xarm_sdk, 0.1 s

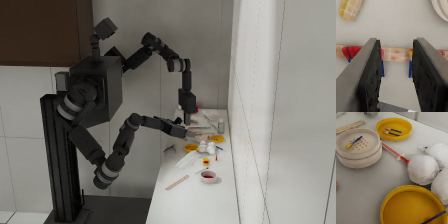R 443 -92 86, 70 59 -41, 64 -77 0, 80. L 432 67 71, 2 -1 -100, 35 -94 1, 18. Camera 526 -1776 800, -10 93 -34, 99 10 0
right.set_servo_cartesian([443.0, -92.4, 86.0, 180.0, -65.8, 40.0])
right.set_gripper_position(795)
left.set_servo_cartesian([432.1, 66.9, 71.5, 179.2, -1.0, 20.6])
left.set_gripper_position(175)

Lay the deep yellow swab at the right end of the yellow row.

right.set_servo_cartesian([442.9, -92.2, 85.9, 180.0, -65.8, 39.9])
right.set_gripper_position(793)
left.set_servo_cartesian([446.3, 57.0, 63.5, 177.9, -3.3, 9.6])
left.set_gripper_position(179)
